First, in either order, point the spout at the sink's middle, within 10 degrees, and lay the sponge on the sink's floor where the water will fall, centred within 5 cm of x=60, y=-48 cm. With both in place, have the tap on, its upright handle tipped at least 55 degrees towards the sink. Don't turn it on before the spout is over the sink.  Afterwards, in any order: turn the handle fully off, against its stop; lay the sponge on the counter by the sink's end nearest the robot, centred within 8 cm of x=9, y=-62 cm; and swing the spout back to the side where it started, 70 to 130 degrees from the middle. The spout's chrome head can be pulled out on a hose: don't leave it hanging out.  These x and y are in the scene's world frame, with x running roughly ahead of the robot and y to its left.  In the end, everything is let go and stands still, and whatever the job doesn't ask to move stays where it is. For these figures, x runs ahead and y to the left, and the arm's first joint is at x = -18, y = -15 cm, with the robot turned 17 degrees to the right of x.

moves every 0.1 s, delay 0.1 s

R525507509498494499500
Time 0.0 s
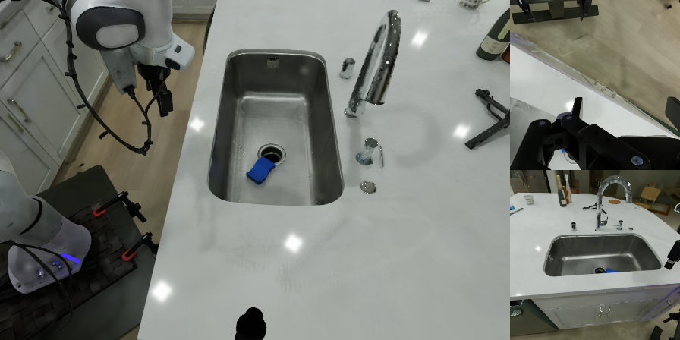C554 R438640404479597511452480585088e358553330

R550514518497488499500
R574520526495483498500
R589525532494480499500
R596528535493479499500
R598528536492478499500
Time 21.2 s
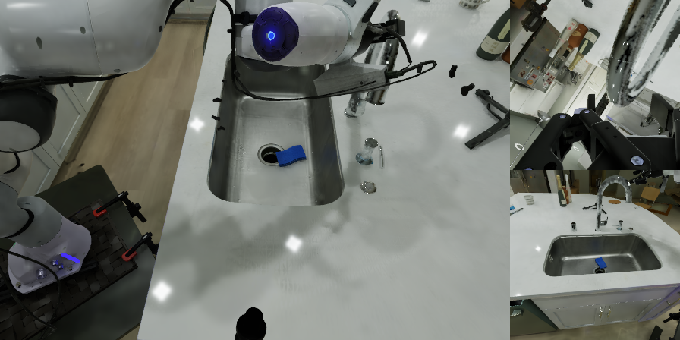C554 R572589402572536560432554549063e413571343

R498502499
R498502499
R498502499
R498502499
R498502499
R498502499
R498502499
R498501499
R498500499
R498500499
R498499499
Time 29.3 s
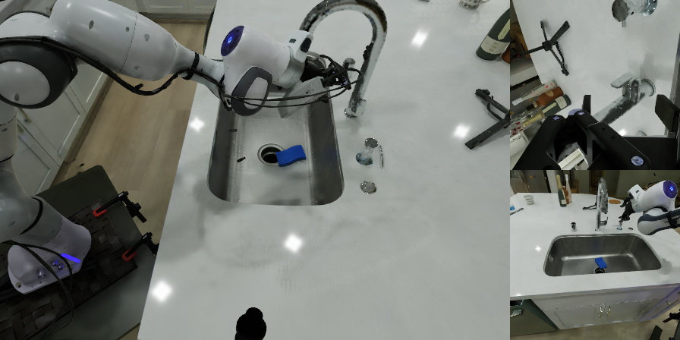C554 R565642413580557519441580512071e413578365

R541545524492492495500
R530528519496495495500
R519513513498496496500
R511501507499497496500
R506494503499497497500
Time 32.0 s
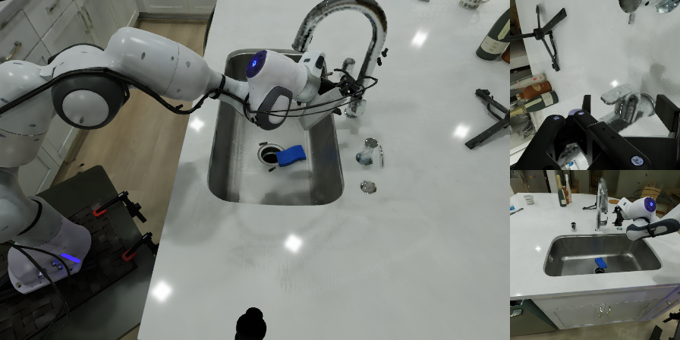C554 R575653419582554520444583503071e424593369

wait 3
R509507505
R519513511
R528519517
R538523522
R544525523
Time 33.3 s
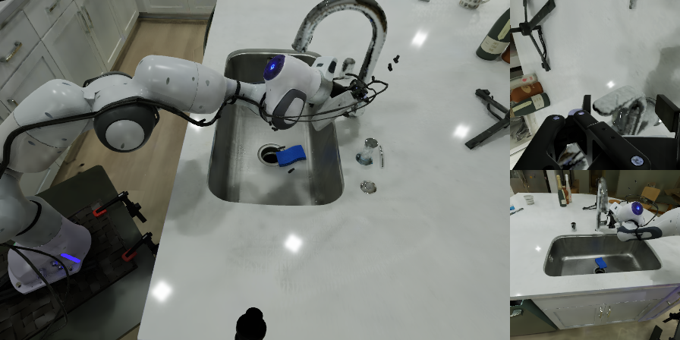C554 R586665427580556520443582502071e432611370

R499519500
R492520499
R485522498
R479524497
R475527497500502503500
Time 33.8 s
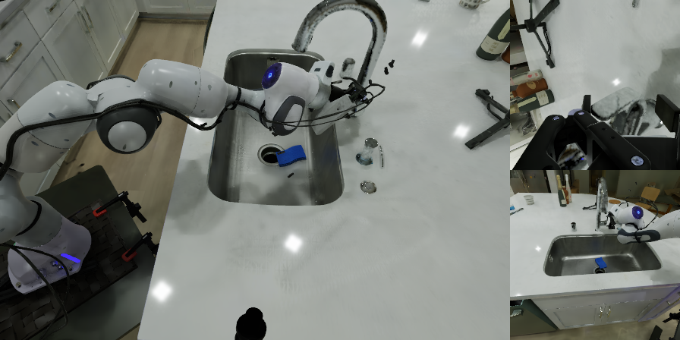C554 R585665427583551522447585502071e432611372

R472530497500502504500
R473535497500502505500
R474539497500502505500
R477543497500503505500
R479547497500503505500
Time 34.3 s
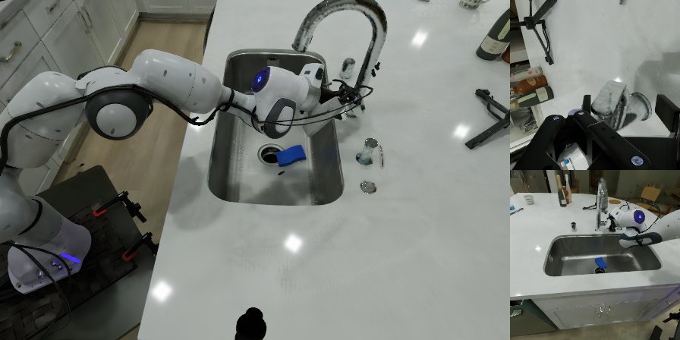C554 R578669427583552522447585501071e429607375

R484542497500503505500
R489532497501502504500
R493511500501501498500
R494496504501501493500
R500493505501501489492
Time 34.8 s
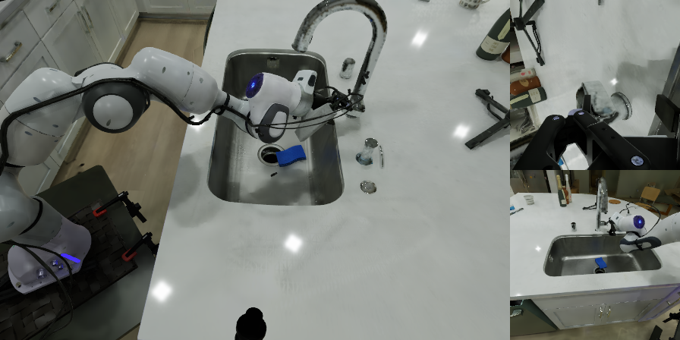C554 R575672427583551521448585501071e427607378

R506492508502500488492
R510497509502499488495
R510502508502498491500
R512503509502498491489
R513501511502498491489
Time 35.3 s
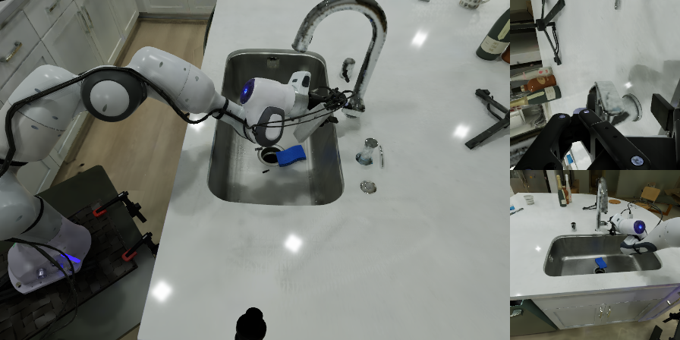C554 R576669425589541520458591501057e424611383

R514499513502498490490
R513500516502497490500
R511502518503497491500
R508504518503497494500
R505505518502497496500
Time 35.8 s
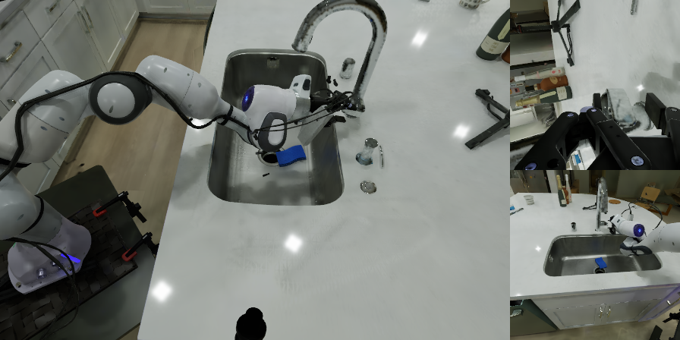C554 R580668425592534520465594501052e425616384

R503505517502497497500
R503503516502497497500
R502504515503497498500
R502504514502498498500
R502503511502498498500
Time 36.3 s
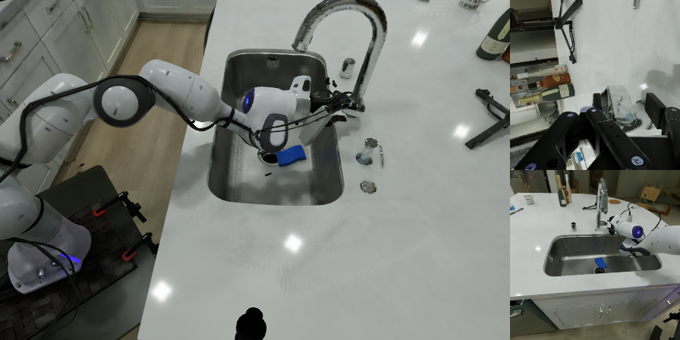C554 R580669427592532522467594501052e426620385

R502499507
R501497503
R501497500
R501497497
R501498497
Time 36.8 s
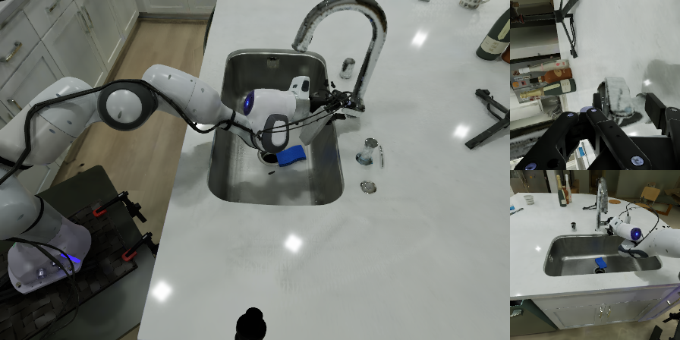C554 R581669430592530524468595502052e426623385

R500499498
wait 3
R499497500
R498494499
R498493499
R498490499
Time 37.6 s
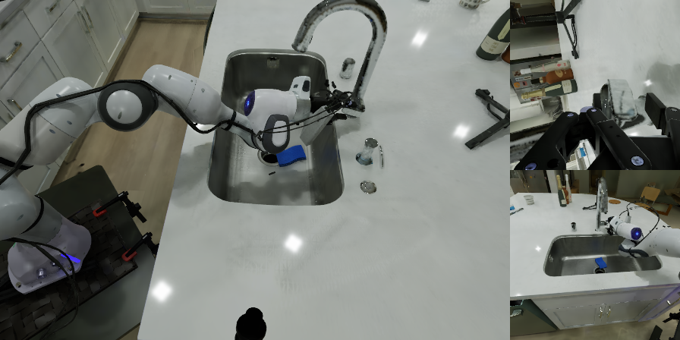C554 R581668429592530524469595502052e427622384

R498489498
R498490498
R498491497
R497491496
R497493496498500502500
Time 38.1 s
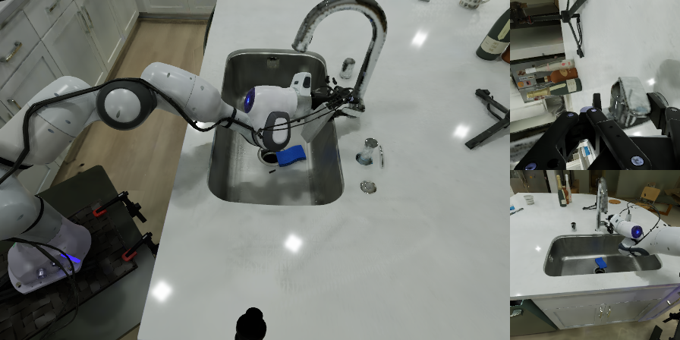C554 R581664429593529524470595503052e427621384

R497492496498500502500
R497489495498500503500
R497487495498500503500
R497485495498500502500
R497483494
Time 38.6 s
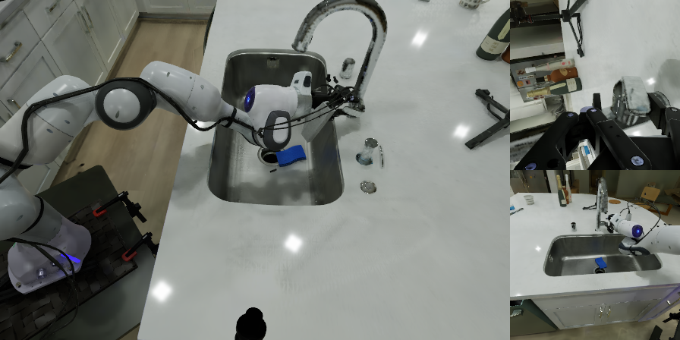C554 R581663429593529524469595503052e427620384

R497483494
R498482494
R498482494
R499482494498501502500
R499483494498501502500
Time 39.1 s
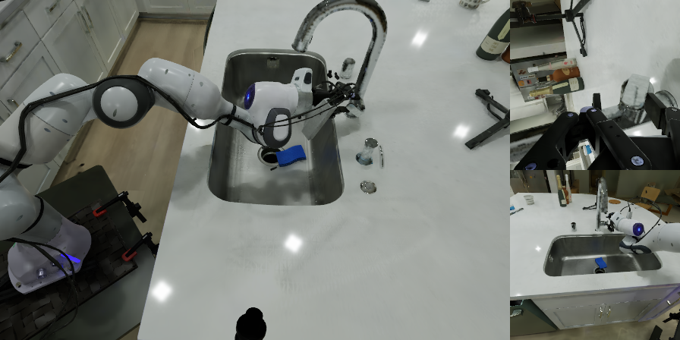C554 R581660429593529524470595503052e426618383

R500483493498501502500
R500485493498501502500
R501485493498500503500
R502486493497500503500
R503486493497500503500
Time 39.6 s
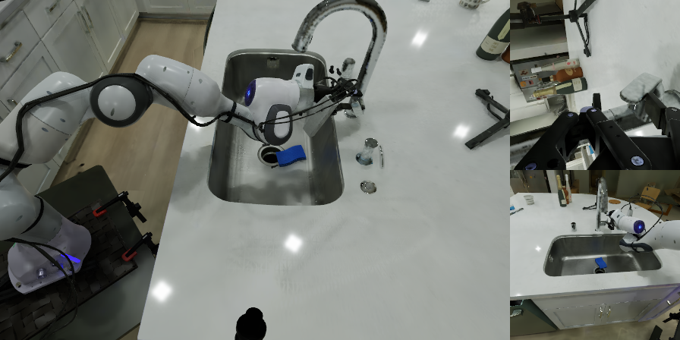C554 R582657429592529525469595504052e427616382

R505486493497501502500
R506488494497501502500
R507491495497500501500
R507493496497500501500
R507494496496500501500
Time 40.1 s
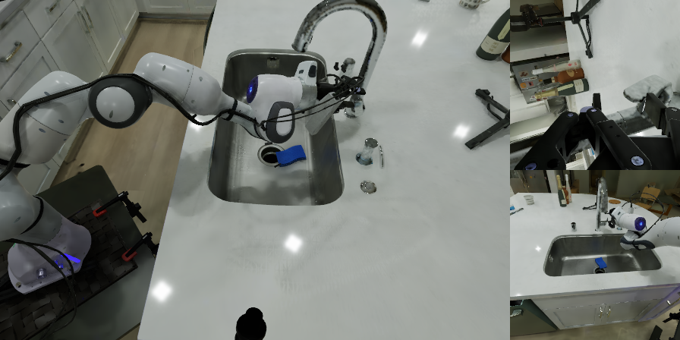C554 R583654428593529524469595505052e427614381

R507496496496500501500
R507497497496500502500
R507498497496500502500
R507499497496500501500
R507500497496500501500
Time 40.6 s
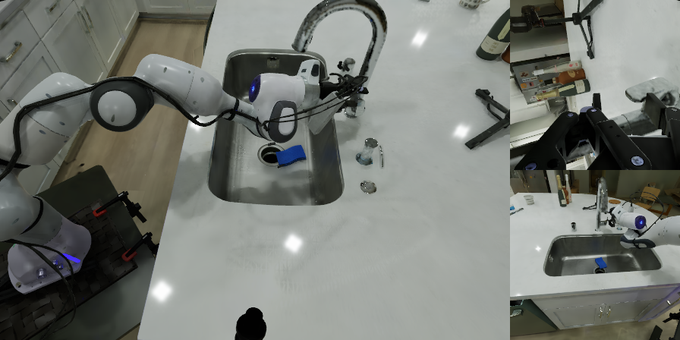C554 R585653427593529524469595505052e428615379

R507501497496500501500
R508502497496500501500
R508502497496500501500
R509503498496499501500
R509504498496499501500
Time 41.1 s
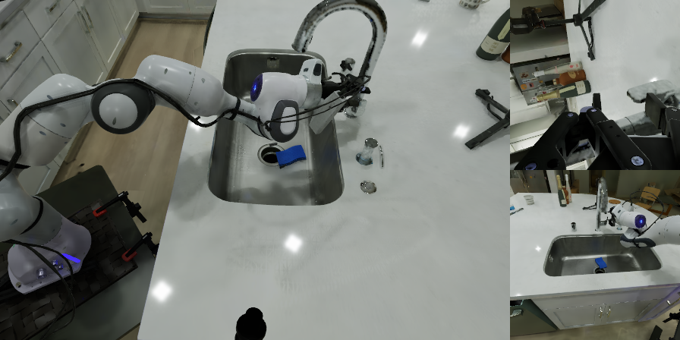C554 R586652427593529524469595505052e429615378

R509504498496499501500
R500500500500500500500
hold
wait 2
R481492483507499503500
R463483465513498506500
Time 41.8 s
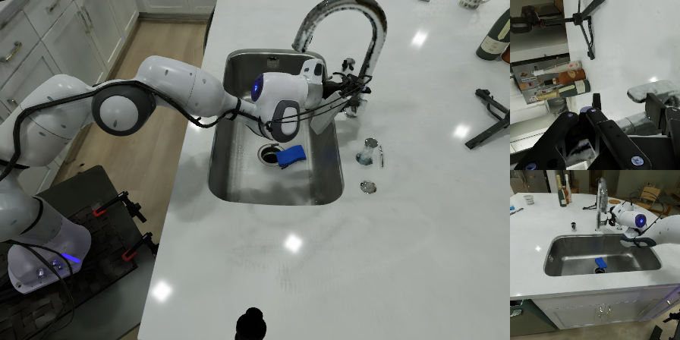C554 R586652426592529525469595506052e428611376

R447468459521501510500
R434456462526504514500
R428448483529508518500
R425447501531511520500
R426450510531513521505
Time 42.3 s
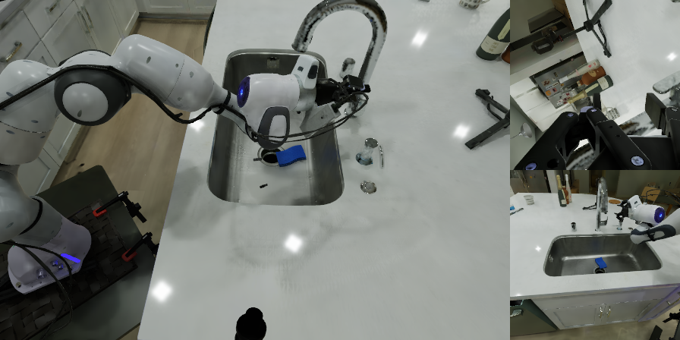C554 R574632414593525528465585540052e420591371

R430456511531514522505
R435459507531515522505
R441459502531516522500
R444459500531516521500
R446458501531516521500
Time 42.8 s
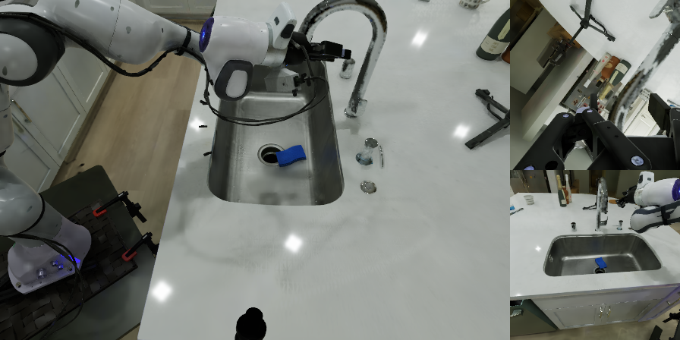C554 R554606420592533521464549580059e395572375

R450460506532516520500
R454461511532516518500
R462467524532517516500
R471472534531519514500
R487484552528521511500
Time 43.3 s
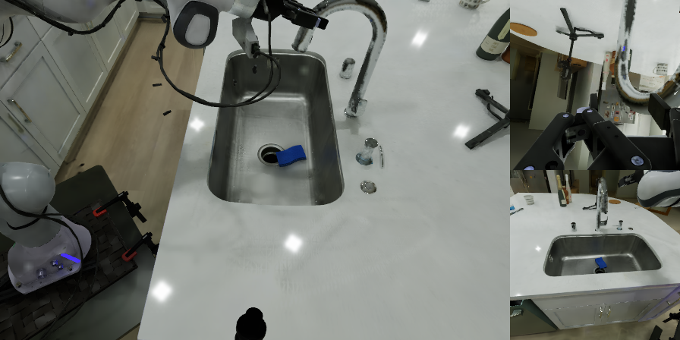C554 R540590426588542521474506596059e379569381

R500491566526522508500
R517506557517518504500
R532517541510514502500
R543523520503509501500
R547523508501505502500
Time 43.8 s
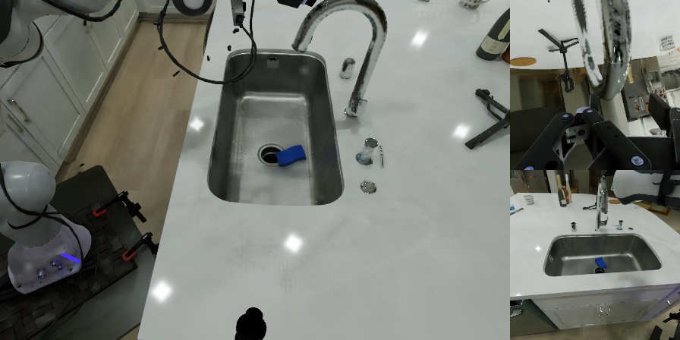C554 R542589446589542515492481598059e379582395

R545520504500503502500
R541516506
R527510507
R515506508
R506503507
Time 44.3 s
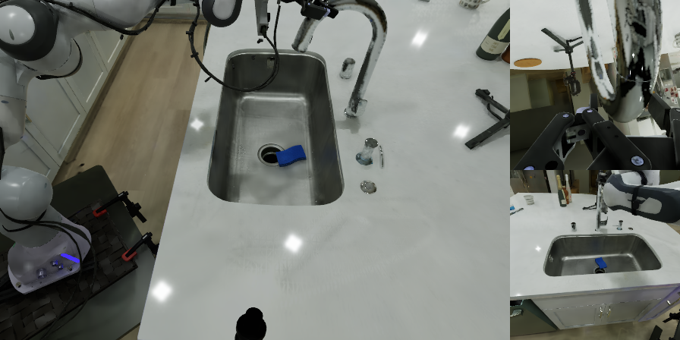C554 R556595446590542512496481598059e392591398

R501502506
R500503504500499503500
R501504502500499503500
R502503501
R502502500
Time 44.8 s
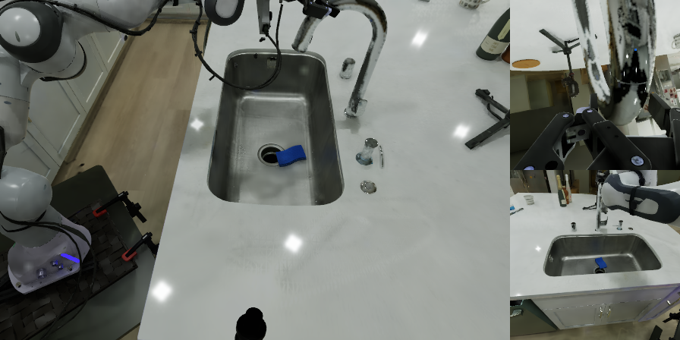C554 R556596447589543513495481598059e393592398

hold
hold
hold
hold
hold
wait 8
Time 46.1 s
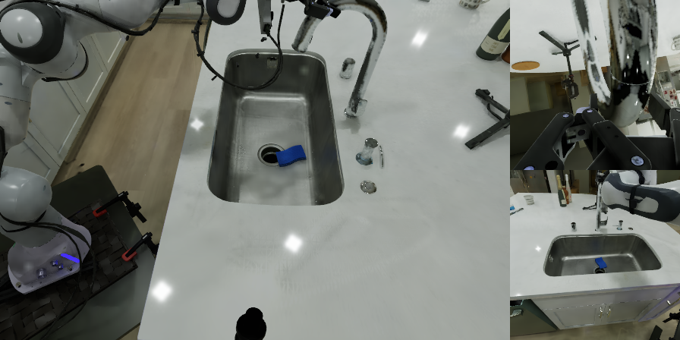C554 R556596448589544513495481598059e394592398

hold
hold
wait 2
R504504494
R509507490
R510507481497496499500
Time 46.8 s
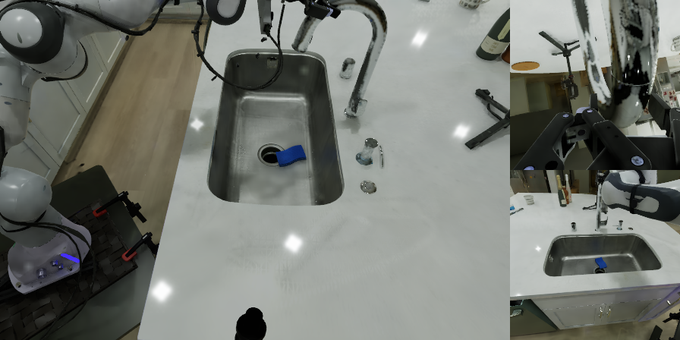C554 R557597447588545513495481598059e395591397

R510504475493492498500
R509499470489488496500
R508496465486485496500
R511497458485484495500
R514498454484484495500
